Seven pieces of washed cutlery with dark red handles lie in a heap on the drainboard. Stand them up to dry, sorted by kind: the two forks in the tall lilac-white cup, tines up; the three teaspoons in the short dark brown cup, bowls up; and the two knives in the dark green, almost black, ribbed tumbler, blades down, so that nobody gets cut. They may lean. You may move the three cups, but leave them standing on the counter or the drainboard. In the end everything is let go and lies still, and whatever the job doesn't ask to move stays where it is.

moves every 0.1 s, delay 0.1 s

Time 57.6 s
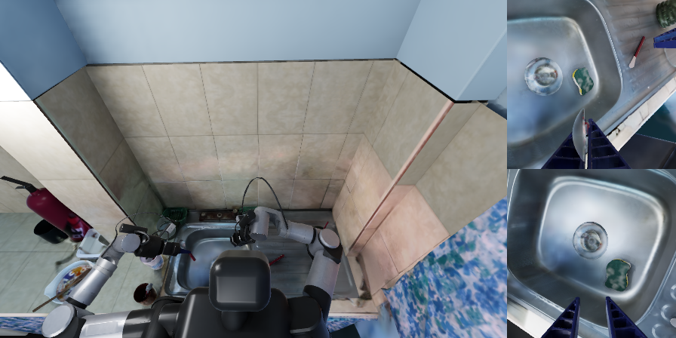C545 R476753367460590515590536523026e565700343 L417745355566572523575442467005e358696277

R543510500485529493500 L443493464508498511496
R546513500486530493500 L445494464509499513496
R549515500488530493500 L444497463509499515496
R551518499489530492500 L444500463509499518496
R552520497489531492500 L445502463509499519496
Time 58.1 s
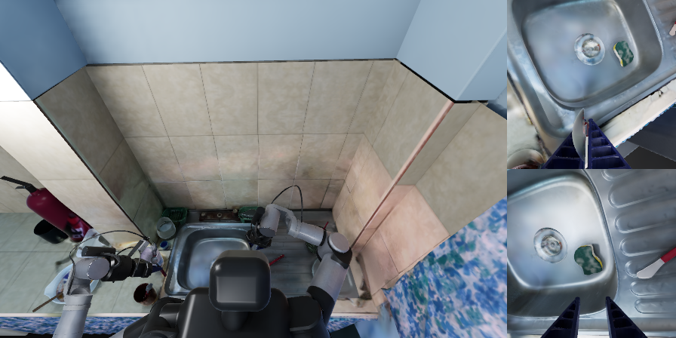C545 R500760368479597509590523462026e573700339 L387744335545582536587470460005e365706254

R551522497491531491500 L446507462509500522496
R551524498492531491500 L445511463510499524496e534505452
R547526498493531491500 L469506478505499514496e522494468
R545528498494532490500 L492501492500499503496
R526517498496518494500
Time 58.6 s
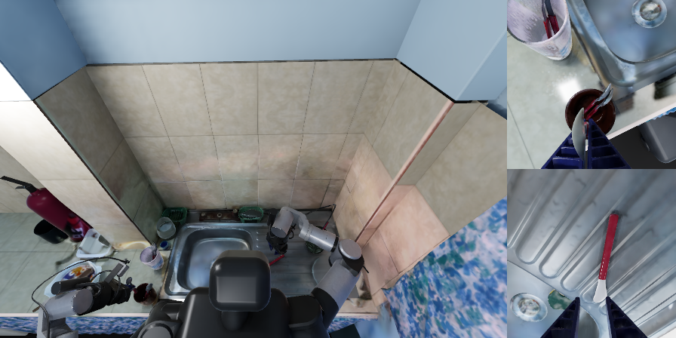C545 R525772367498600502554502416026e582701333 L368747322521586546591500459005e376709237

R509505498499504498500
hold
hold
hold
hold
